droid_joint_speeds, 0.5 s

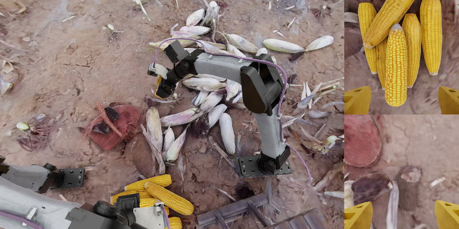R joints 40 131 99 -32 -31 -29, 350 7 319, -4 64 -76, 97 -16 -18, 59. L joints -115 98 83 -67 -5 -30, -131 84 403, 2 -17 -99, -100 -9 -1, 63. Camera -81 -1 991, 41 -6 -91, -7 -100 4

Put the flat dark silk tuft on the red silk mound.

[-0.09, 0.07, 0.03, -0.06, -0.07, -0.26, 0.35, 0.00, 0.00, 0.00, 0.00, 0.00, 0.00, 0.32]
